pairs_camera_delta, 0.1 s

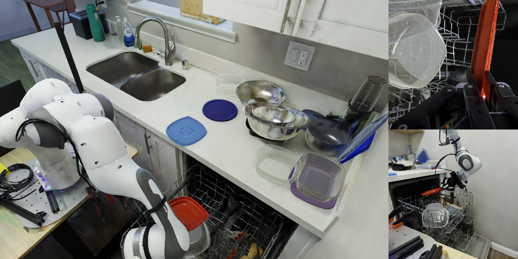R -50 382 903, 24 -7 97, 21 -97 -12, 15. Camera 776, 0 -74 -67

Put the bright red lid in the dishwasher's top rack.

position x=+18 y=+31 z=+20 rotation rx=+2.3 ry=+2.3 rz=-0.9 grip=-15
